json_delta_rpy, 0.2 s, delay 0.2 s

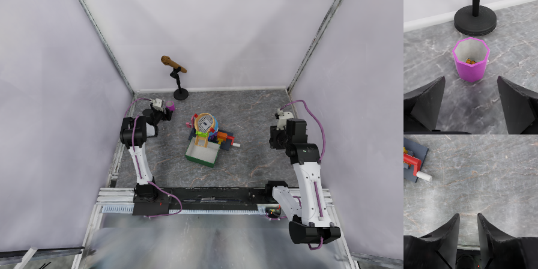R 213 -296 238, 71 5 -70, 8 -100 1, 27. L 548 289 52, 92 -34 -17, -35 -94 -1, 73. Camera -173 0 971, 50 5 -87, 1 -100 -5

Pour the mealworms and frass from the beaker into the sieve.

{"left": {"position": {"x": 7.5, "y": -7.9, "z": -0.9}, "rotation": {"roll": -0.4, "pitch": -0.1, "yaw": 7.1}, "grip": 0.87}}
